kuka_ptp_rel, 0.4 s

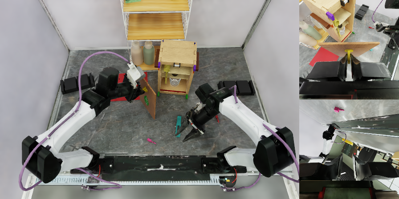R joints 24 73 52 -71 -47 55, 88 -99 171, -31 66 -68, -57 -70 -43, 34. L joints -32 66 55 -16 24 14, 274 65 229, 48 -77 -41, -85 -52 -1, 8. Camera -189 12 955, 50 2 -87, 0 -100 -3

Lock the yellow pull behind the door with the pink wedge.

R: PTP_REL {A1 10.69, A2 3.21, A3 3.73, A4 0.36, A5 5.99, A6 -5.15}
R: GRIP(34.6)
L: PTP_REL {A1 7.82, A2 7.05, A3 7.43, A4 -11.12, A5 15.00, A6 14.56}
L: GRIP(0.0)
